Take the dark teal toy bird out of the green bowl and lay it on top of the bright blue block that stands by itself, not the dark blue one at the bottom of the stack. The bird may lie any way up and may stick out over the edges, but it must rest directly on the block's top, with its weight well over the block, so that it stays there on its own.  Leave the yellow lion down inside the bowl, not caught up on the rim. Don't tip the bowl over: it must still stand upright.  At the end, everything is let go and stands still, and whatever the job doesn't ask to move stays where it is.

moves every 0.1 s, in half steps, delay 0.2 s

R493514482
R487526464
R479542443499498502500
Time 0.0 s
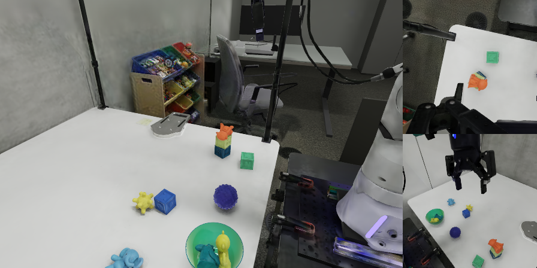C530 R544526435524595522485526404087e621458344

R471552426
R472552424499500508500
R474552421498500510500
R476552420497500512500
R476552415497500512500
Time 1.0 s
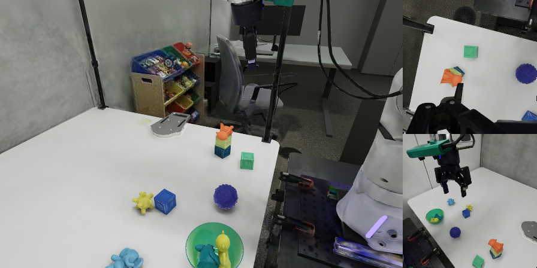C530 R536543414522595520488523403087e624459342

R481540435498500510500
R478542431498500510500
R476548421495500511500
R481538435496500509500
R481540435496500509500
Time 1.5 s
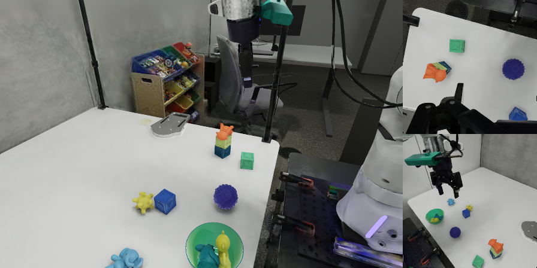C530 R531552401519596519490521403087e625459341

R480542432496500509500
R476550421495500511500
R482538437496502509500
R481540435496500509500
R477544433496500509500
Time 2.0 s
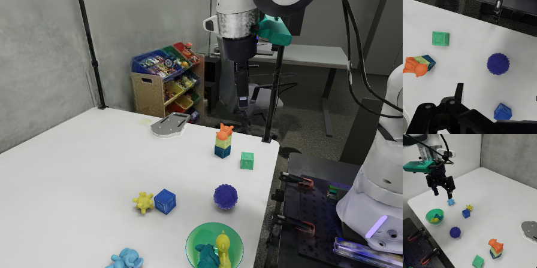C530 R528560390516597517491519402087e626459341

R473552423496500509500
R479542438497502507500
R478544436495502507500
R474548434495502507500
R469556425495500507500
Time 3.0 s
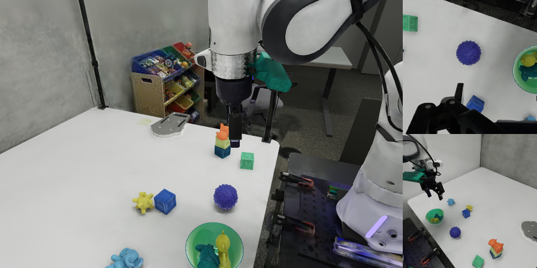C530 R520576367509598515494516401087e620458342

R476552439496502505500
R475558439496502505500
R472566431493500506500
R479554443494502504500
R479560443494502504500
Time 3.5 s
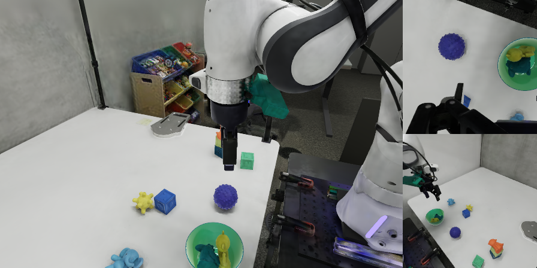C530 R516585358506599514495514401087e614458343

R478564445494502504500
R477572438494502504500
R477582438
R476588439497502503500
R478582451
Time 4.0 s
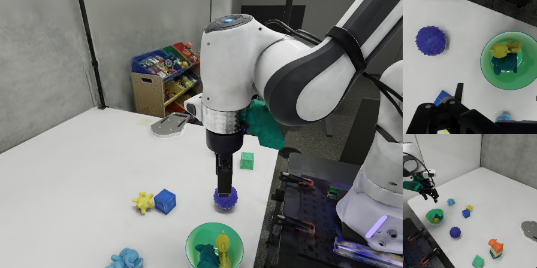C530 R513597347503599511496511401087e602458344

R477586457
R476588461
R477572468
R477574472
R479570478
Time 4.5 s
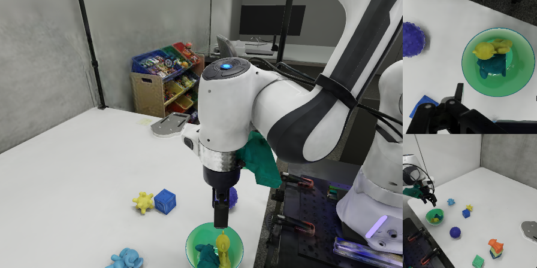C530 R511610340502599511496511401087e588460345

R480560485
R483558490
R485550495
R486546498
R486538498
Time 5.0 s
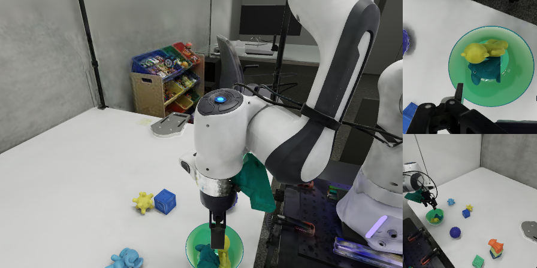C530 R510622336503599510496510401087e574465348

R487532499
R487528499
R489526500
R488524501
R488524501
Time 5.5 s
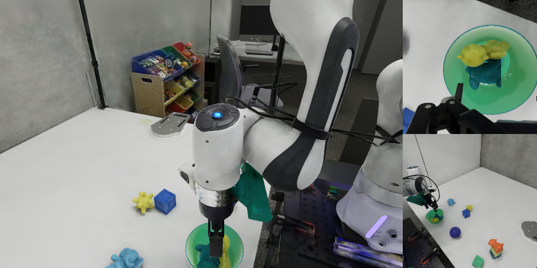C530 R509627336503599510495510401087e569468348

R488518501
R489514500
R491508500
R491504500
R491504500
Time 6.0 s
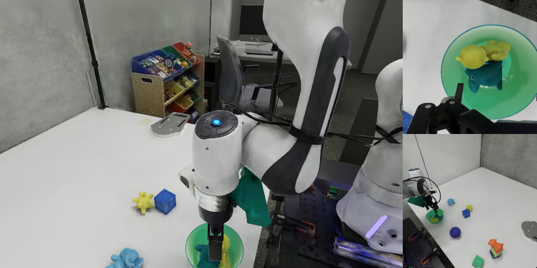C530 R509630336503599510495510401087e566469348

R490502502
R493502501
R496502500
hold
hold
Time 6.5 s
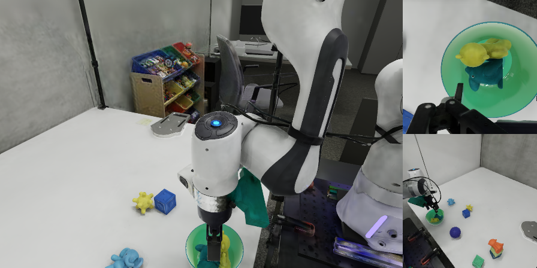C530 R508630336502599510495510401087e565470348

hold
hold
hold
R494520499500498500461
R489540500500496500461
R487560501499496497464
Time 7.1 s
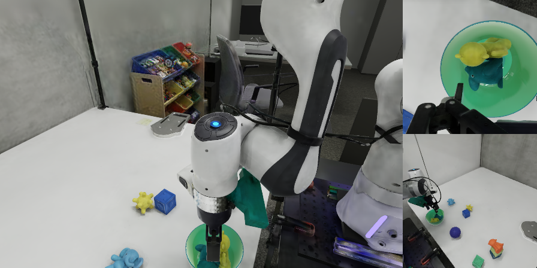C530 R508631336502599510495510401086e564470348

R487568499499496497475
R489558500499498497484
R491552500499498497494
R492542499
R491536500
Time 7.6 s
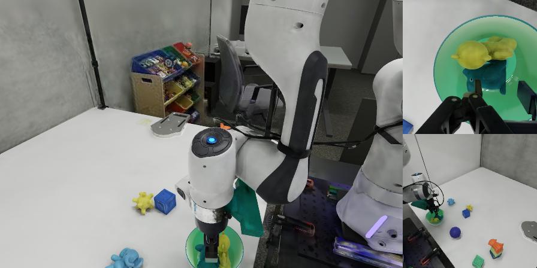C530 R507640337503599510497510401048e556476347

R494524499
R496520500
R496518500
R497518501
R498516499
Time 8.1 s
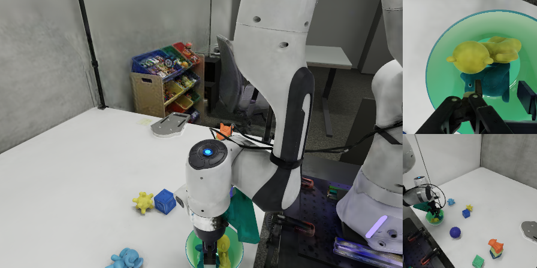C530 R506645337503599510498510401048e551480347

R498518499
R498518499
R496512498
R496508498
R496502498
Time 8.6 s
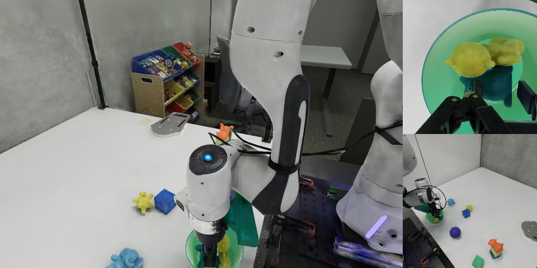C530 R506648337503599510498510401048e549482346

hold
hold
hold
R498500499502500501460
R500500500502500501460
R500500500500500500460
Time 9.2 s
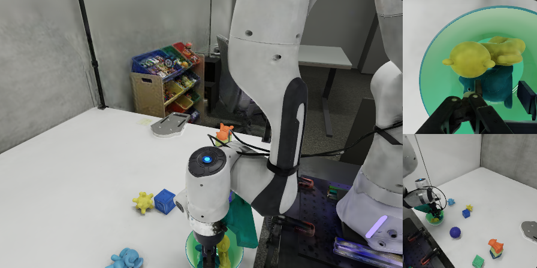C530 R506649337503599510498510401047e549483345

R501500498500500500464
R502500501500500500474
R502500501500500500474
R502500501500500500474
hold
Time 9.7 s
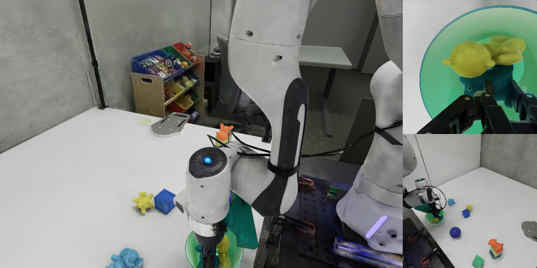C530 R506649337503599511498511401026e549483345

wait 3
R500490500
R499480497
R496462494
R494444489
R493420486
R496400485
R493380490498500499490
R493368497495498502490
R484382526492498503490
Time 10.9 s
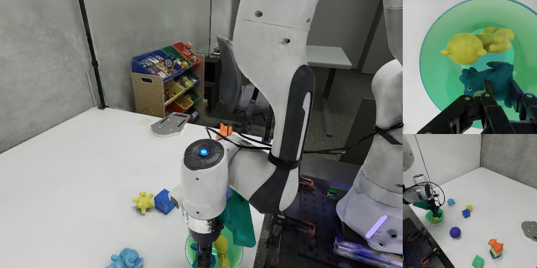C530 R502641334501600510497510401026e554479347

R480402555492496503490
R477426571492496503490
R475452581490496502490
R473470582488496501490
R468482582488496503490
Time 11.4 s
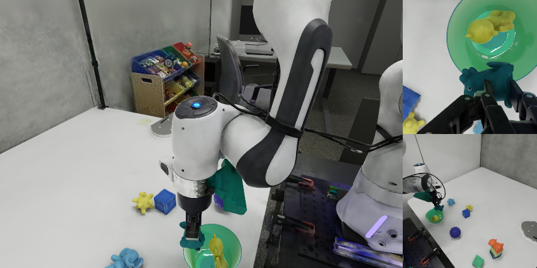C530 R495624341496600505495505400026e565470353

R473486556489496504490
R465492555487494505490
R461498553486494507490
R452500564483494508490
R461502548486496507490
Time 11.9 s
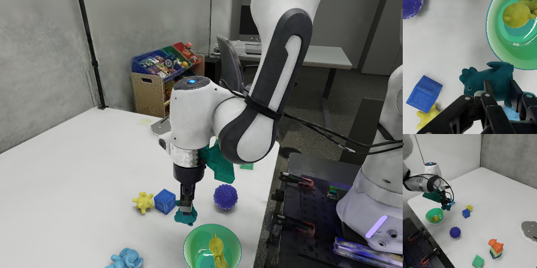C530 R490621355494600500496500400026e567470360

R457504553486496507490
R452504553484496506490
R450502554483496508490
R446504564483496508490
R445504570483496508490
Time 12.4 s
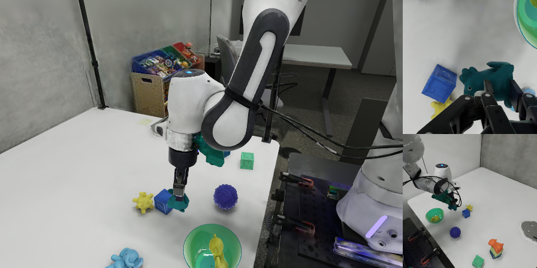C530 R484622367490599495496494400026e566472368

R452504553486494507490
R453510552487494505490
R451514551485494504490
R461510533488494503490
R463522530488496503490
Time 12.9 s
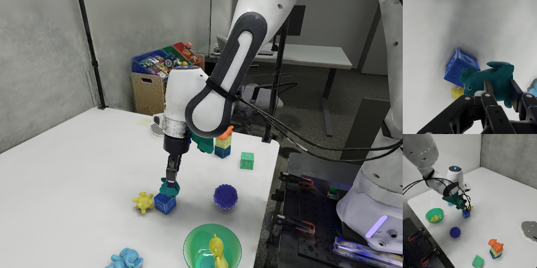C530 R476623381484598489496488401025e564477378

R469530521488496501490
R475528513488496501490
R479530508490494502490
R482528507493494501490
R484526506493496501490
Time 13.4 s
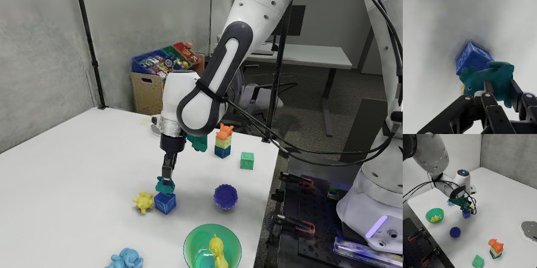C530 R472628387483598486496485401025e562483384

R485518504495496502490
R486516502497496503490
R486514502497496503490
R487514501498496504490
R487512501498494504490
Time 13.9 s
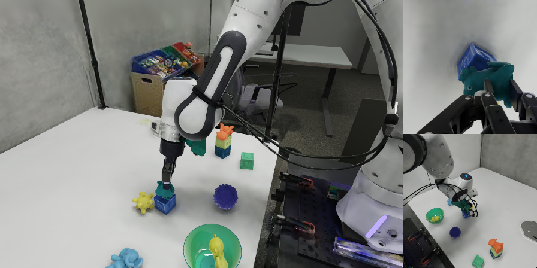C530 R472633388484597484496483402025e560487388

R487512501498494504490
R487512501498494504490
R487506501498494504490
R487502501
R487498501
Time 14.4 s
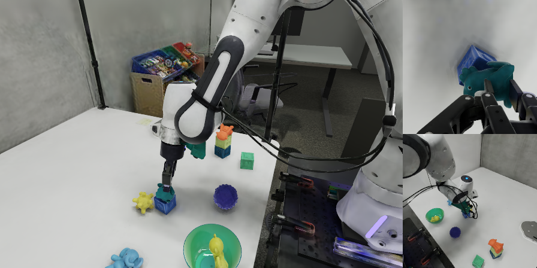C530 R472636388484597483496482402025e558489389

R488496501
R488496501
R489496500
R492498499
R495498496
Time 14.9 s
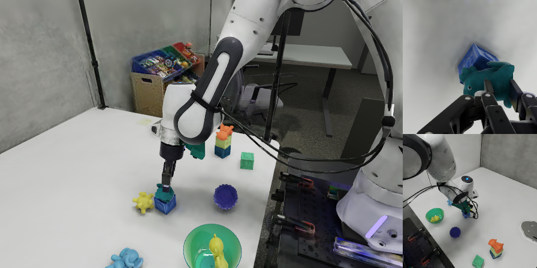C530 R471636388483597483498482402025e558490389

R498500495
R500500496
hold
hold
hold
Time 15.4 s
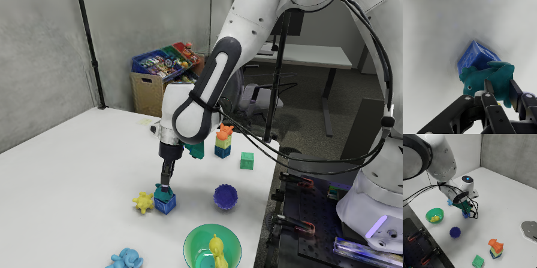C530 R470636388483597482499482402025e558490389

hold
R502498501500502500531
R502498501500502500531
R502498501501502498531
R502498501501500498523
R502498501501500498514
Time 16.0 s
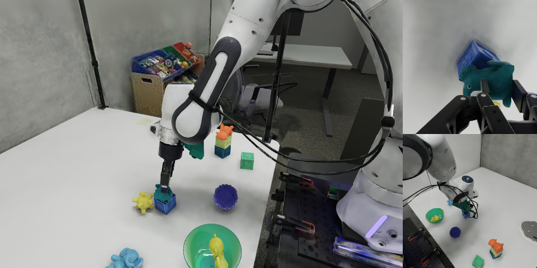C530 R470636388483597482499482402038e558490389

R502498501501500498505
hold
hold
hold
hold
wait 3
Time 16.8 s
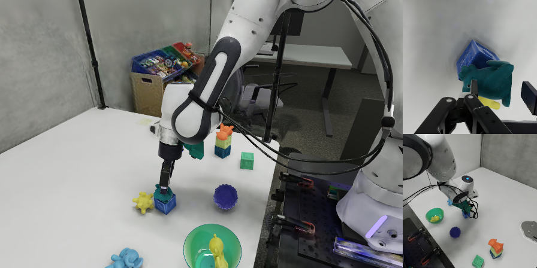C530 R470636388483597482499482402057e558490389

R505488504
R507478505
R508460508
R509446508
R513428506
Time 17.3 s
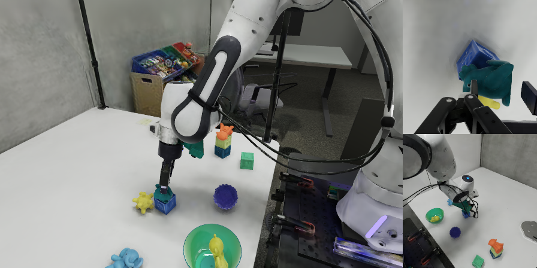C530 R470635388483597482499482402057e559488388

R516416503
R520408500
R521406496
R521432496
R520460494
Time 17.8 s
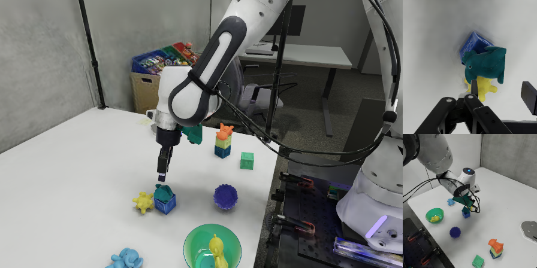C530 R469623390483597483498482402057e563483386

R520484494
R517498492
R513502495
R511500496
R507498499
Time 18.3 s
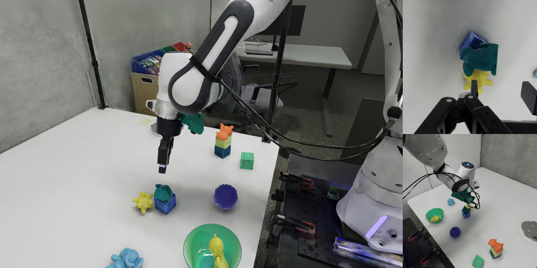C530 R470617390484597483498483402057e567478383

R504496500
hold
hold
hold
hold
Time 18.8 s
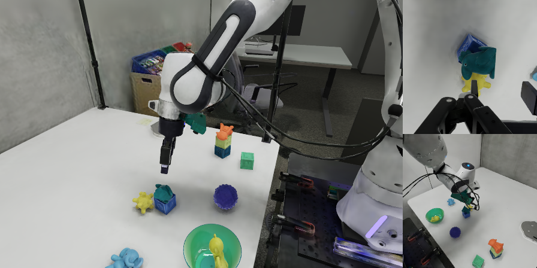C530 R472617389484597482498481402057e568478384

hold
hold
hold
hold
hold
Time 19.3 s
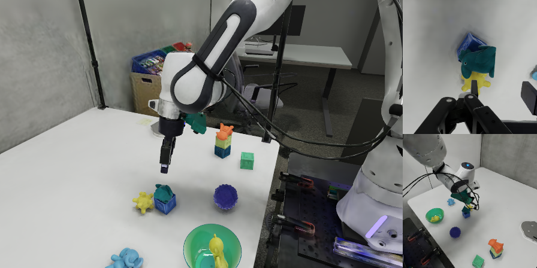C530 R472616389483597482499482402057e568477384

hold
hold
hold
hold
hold
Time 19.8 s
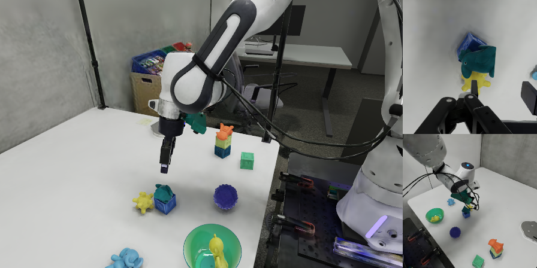C530 R472616389483597482499482402057e568477384

hold
hold
hold
hold
hold
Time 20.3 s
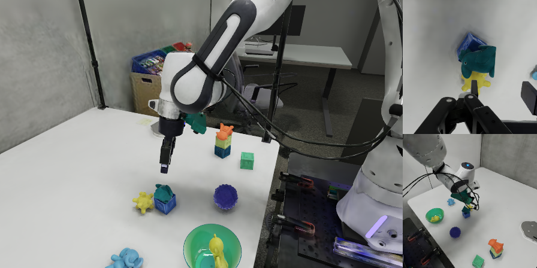C530 R472616389483597482499482402057e568477384

done
